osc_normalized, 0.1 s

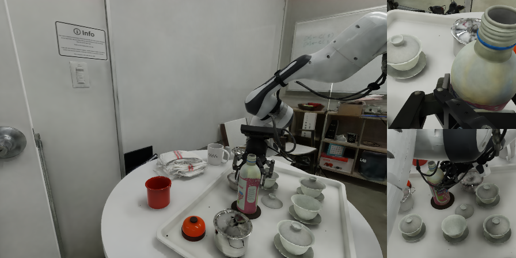R 629 73 113, -22 83 -52, 97 26 1, 67. Camera 425 611 435, 61 -75 -26, -77 -64 2

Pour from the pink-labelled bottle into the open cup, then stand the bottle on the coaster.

[0.000, 0.000, 0.000, 0.000, 0.000, 0.000, 0.37]
